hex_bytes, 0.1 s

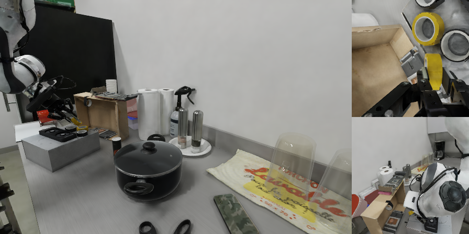R -510 291 835, 59 76 27, -70 65 -30, 20. Camera 441, 1 30 95, 100 -3 0

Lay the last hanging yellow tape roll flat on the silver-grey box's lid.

8067FA801800800800FFF
